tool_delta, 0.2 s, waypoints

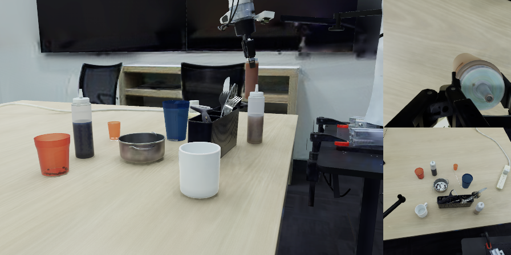R 224 34 1270, 22 98 -1, -2 -1 -100, 41. Camera 257, 0 21 98, 100 0 0

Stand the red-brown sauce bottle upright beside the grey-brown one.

R514581435500499502460
